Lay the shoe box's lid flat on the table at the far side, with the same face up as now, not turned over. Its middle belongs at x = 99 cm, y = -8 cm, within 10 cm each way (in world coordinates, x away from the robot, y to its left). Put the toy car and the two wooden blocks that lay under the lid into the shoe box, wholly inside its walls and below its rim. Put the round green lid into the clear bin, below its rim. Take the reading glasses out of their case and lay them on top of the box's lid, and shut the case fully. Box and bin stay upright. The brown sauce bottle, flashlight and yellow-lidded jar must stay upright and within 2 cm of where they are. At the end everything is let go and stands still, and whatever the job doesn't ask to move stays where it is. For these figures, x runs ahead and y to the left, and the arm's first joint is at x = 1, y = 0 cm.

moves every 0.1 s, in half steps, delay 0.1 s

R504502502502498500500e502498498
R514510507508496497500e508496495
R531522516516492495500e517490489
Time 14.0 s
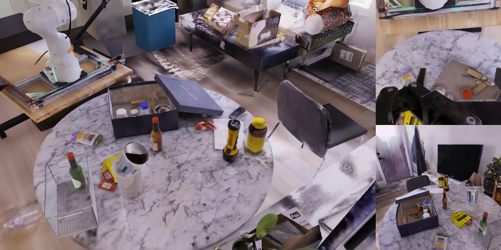C540 R399616586473596503570517570088e314559638

R552536528527486490500e527484482
R572550537539482485500e540478473
R587560544548478479500e553472466
R601566549554478474500e563470458
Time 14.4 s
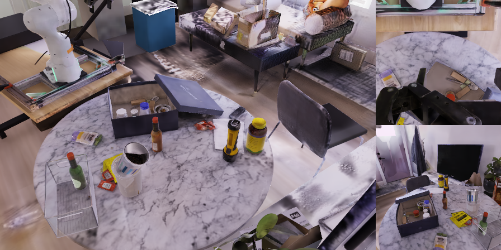C540 R408622592478596517564501577088e318556635

R613568550558480468500e574468451
R623568547563484462500e580470441
R633566543565488456500e589470434
R640564534563494452500e593474426
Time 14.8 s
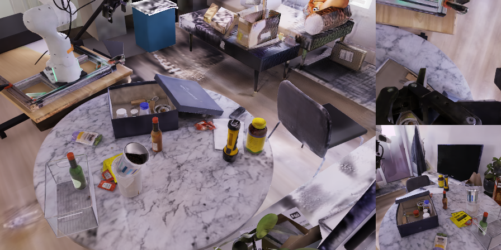C540 R425632601492589544553466578088e328552628

R643564522562502448500e598480421
R644564506558510446500e598486415
R643568488552520445500e598494411
R637574467544528447500e597500409
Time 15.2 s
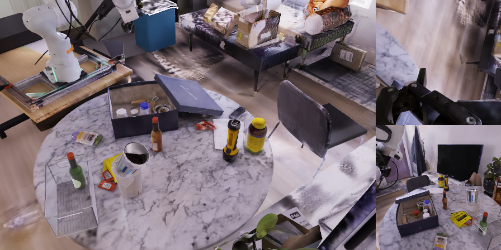C540 R447642604516571569541432560088e341550616

R626584449538536450500e595508406
R613594432529542454500e591516406
R596606416523548461500e587522406
R575618407514552469500e581528409
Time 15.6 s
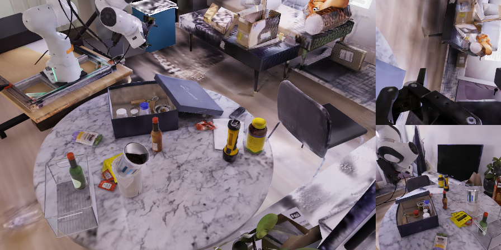C540 R465655596546550573532414539088e354551603

R555628404510554477500e574534413
R534634408503552486500e568536419
R516636415501550492500e559538424
R501632424496546498500e551538431
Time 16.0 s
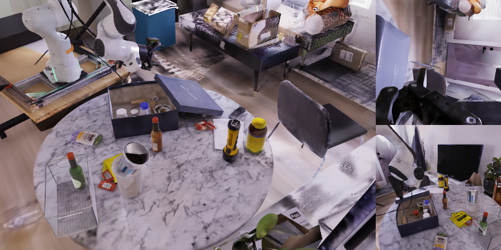C540 R471675582569543559533410527088e365556590

R489622435496540502500e542536439
R480610444494534506500e536534448
R477592456494528506500e527528458
R480570467496522506500e518522469
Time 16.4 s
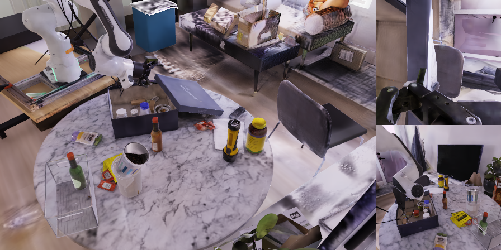C540 R469693574577545545540411521088e372561582

R486544477496516504500e511514481
R491522485496510502500e503506492
R497506490496506502500
R499500492
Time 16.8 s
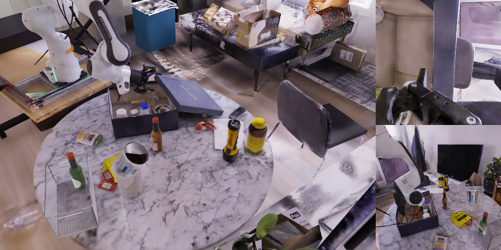C540 R467699572578547540543412520088e374564579

R501496492
R501496492
R501496492
R500494494
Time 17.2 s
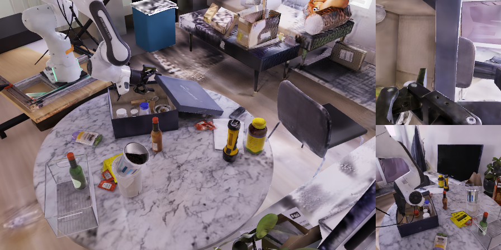C540 R467700571578548540543412520088e374564579

R500494496
R500494496
R498494498
R498496500
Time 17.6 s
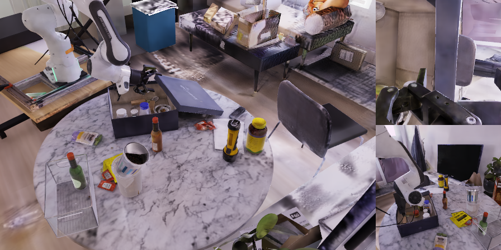C540 R467699571579548538543412520088e374563579

hold
R498500504
R496500504
R496500504
hold
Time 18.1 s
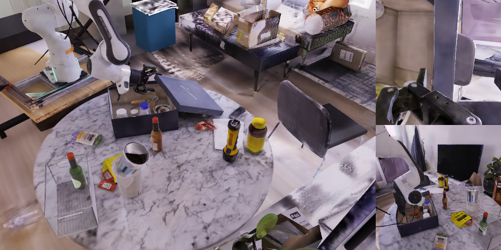C540 R467699571579548538543412520088e373563579

hold
hold
hold
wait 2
R506514504502500496488
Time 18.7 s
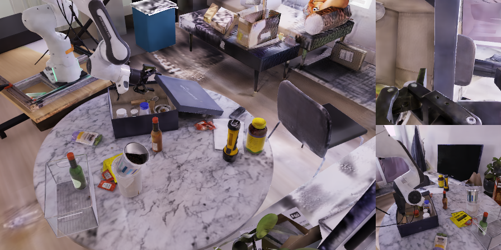C540 R467699571579548538543412521088e373563579

R511528509504498494488
R519540513505498492483
R527548518507496490492
R529542512507496492494
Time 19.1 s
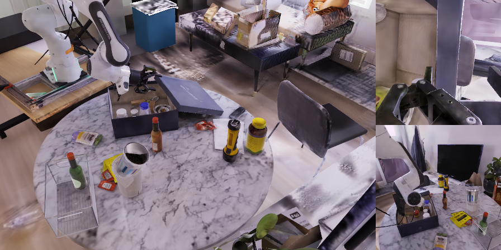C540 R467701573580547539542411520068e375565578

R535538508505498492495
R540534507504498494495
R539528509502498494500
R534524506502498494500
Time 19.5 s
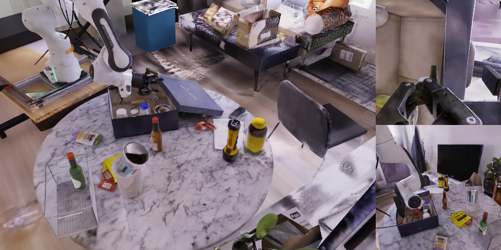C540 R470705574580545540540411519063e378568575

R532522506
R532522506
R532522508
R533524510
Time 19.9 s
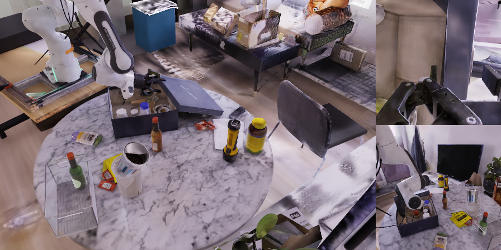C540 R472706575581544540539410519063e379569573

R531524510
R528522508
R522522506
R518520503
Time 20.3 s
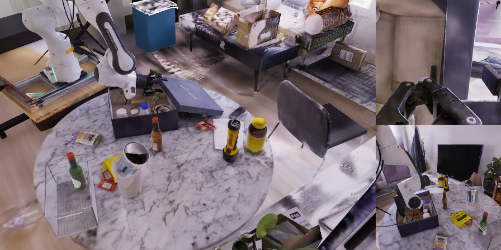C540 R474707576581543540539410519063e380570573

R516518501
R516518501502498500460
R516518501502498500460
R514518501502498500460
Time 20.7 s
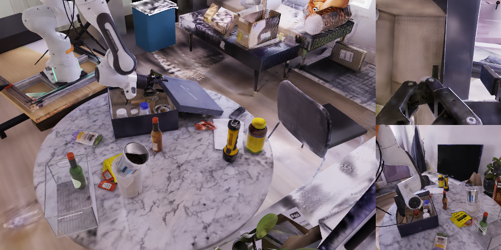C540 R475707576581543540538410519048e381571572

R508514501500498500460
R502510498500500502463
R498504498500500502470
R496504498500500502470
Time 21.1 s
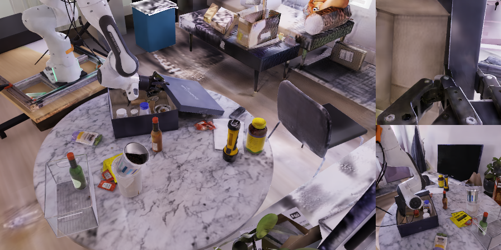C540 R476709576581542541538409519030e382573572

R496504498500500502471
R496504498
R494504500
R494504500
R494504500
R494504500
R494504500
R494504500
R494504500
R494502500
R494502500
R494502500
R494502500
R494502500
R494502500
R494502500
R494502500
R494502500
R496476500
R496448500
R496402498
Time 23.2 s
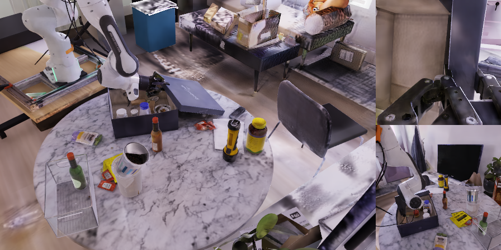C540 R477709576581543541538410519029e381571573

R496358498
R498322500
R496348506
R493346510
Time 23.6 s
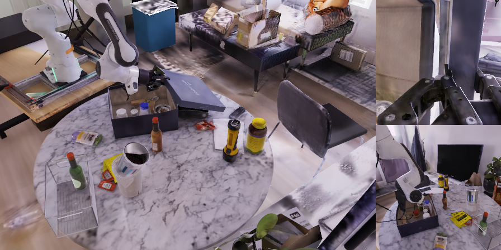C540 R478693572581543540539410517029e376564580

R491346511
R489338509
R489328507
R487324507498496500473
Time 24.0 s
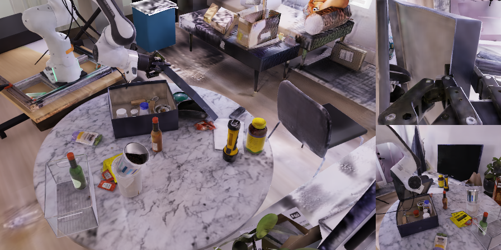C540 R480672570582542540539409517025e365556591

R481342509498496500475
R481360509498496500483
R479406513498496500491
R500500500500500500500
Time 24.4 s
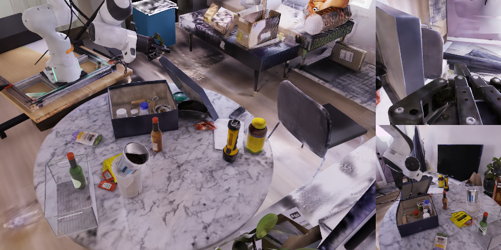C540 R481652569582543539539410518000e357551601

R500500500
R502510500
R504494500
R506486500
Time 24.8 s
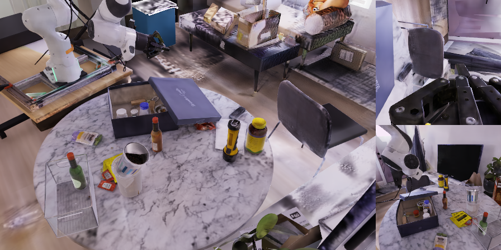C540 R480654569581544539540410516000e356551602

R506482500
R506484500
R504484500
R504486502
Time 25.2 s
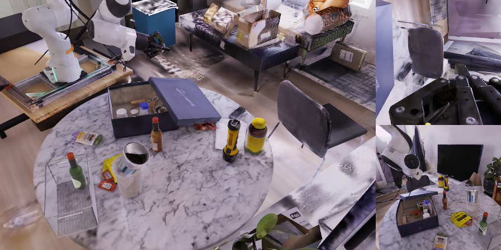C540 R480653568582543538540410517000e356551602

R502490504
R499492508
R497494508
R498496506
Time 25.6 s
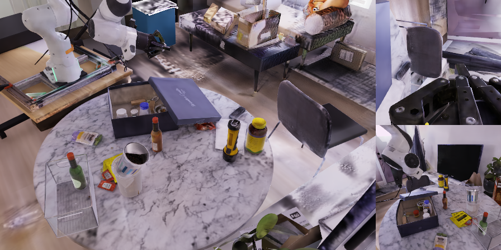C540 R481652568582543539539410517000e356551602

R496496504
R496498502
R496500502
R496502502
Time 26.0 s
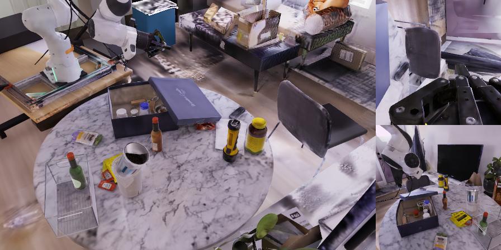C540 R481651568582542539539409517000e356551602

R496504502
R496504502
R481524491502500502514
R465544478506498502512
R452562467510496503526
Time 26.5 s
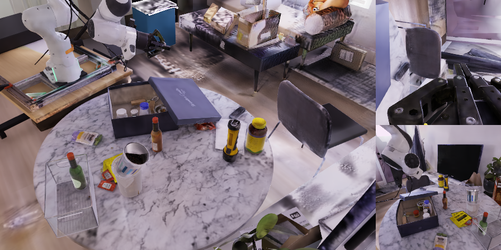C540 R479653568581543539539410517014e356551601

R449574456512496503517
R453578453514496503516
R455580453514496503524
R457582455514496503518
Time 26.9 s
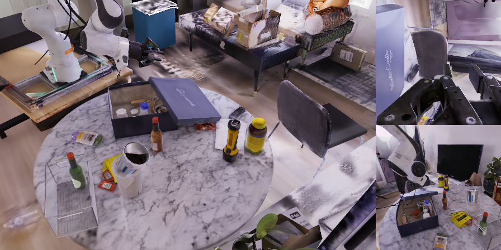C540 R470662562580541543540409512034e358553595

R461578457514496503515
R465582457514496503519
R469584456512494503515
R475580456510494503511
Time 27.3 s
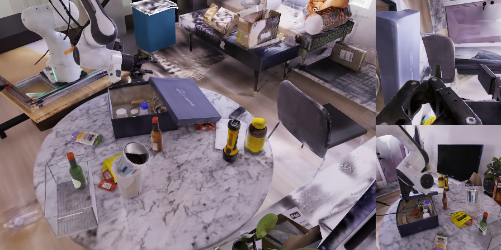C540 R462673558579540547542409507063e361556586

R487582463508496503507
R496580470506496502506
R504576478506496500500
R507564482
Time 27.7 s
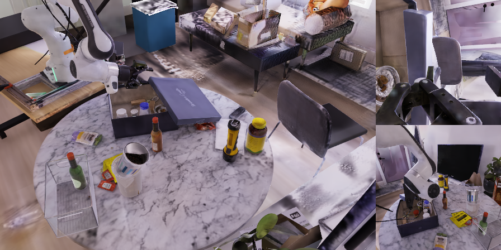C540 R459682555578539549542410504070e364560578

R509556483
R511548485
R511542485
R511538487
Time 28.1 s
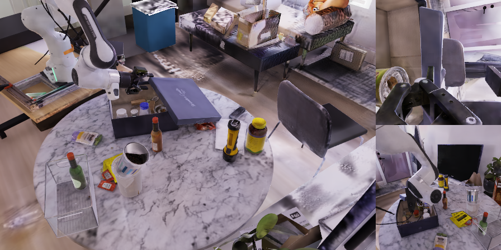C540 R459688554577538551542409504070e367563573

R511536487
R511536487
R511536489
R511534489
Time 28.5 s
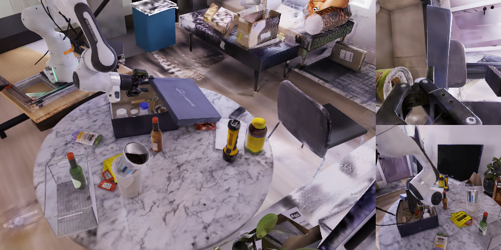C540 R459691554577538551542409504070e368565571

R511530487
R511524487
R511520487
R511518487
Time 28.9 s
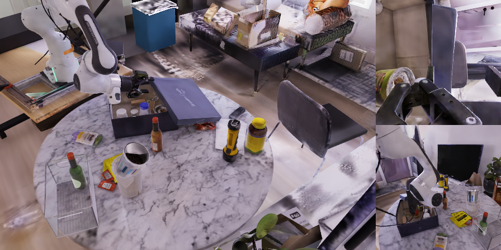C540 R459692555577537551542409504070e369566569

R511518487
R509518489
R507516492
R504512496
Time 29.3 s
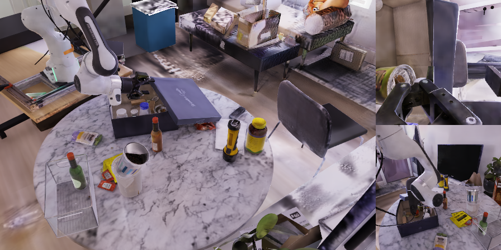C540 R460694553577537551542409503070e370567568

R504506498
hold
hold
hold
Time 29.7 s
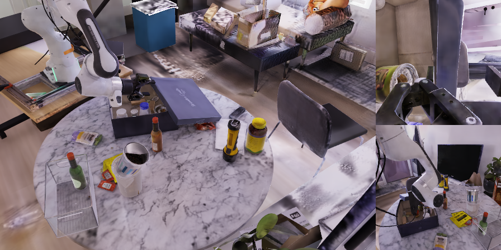C540 R461695553577538552542409504070e371568568

hold
R498496500
R498496500
R498496502
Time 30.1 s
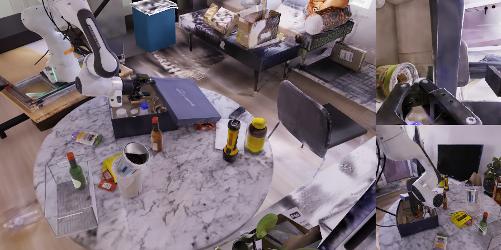C540 R461695553577538551542409504070e371568568

R498496502
R498496502
R505506510
R513518517500502498500
R520526523
R524534528502500496500
R520532523
R521530519502500496493
